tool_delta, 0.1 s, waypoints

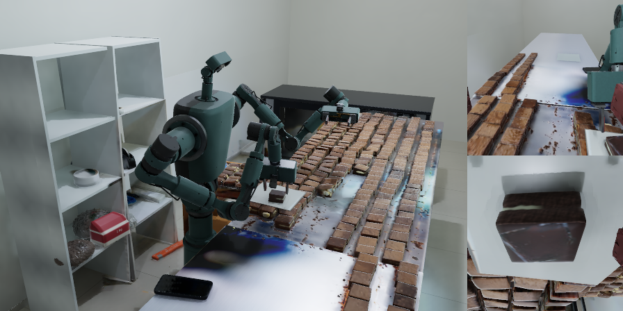R 164 702 1546, 10 92 38, -95 -2 30, 77. L 414 475 1684, -30 6 -95, -95 0 30, 76. Base. Camera 800, 0 34 94, 100 0 0

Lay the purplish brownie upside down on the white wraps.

R500500463500500500499 L499500500500499500499 B500500500
